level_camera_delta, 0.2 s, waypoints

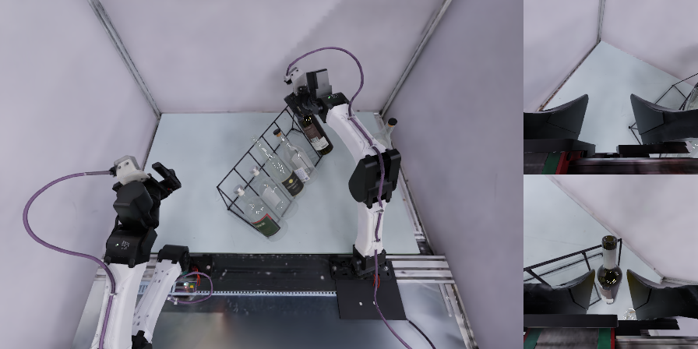R 143 631 680, -27 57 78, 78 -34 52, 65. L -329 592 342, -29 25 92, 90 -25 35, 86. Camera 856, -2 86 51, 100 2 0

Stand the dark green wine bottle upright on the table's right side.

R501502501500501500499 L500500500500500500500
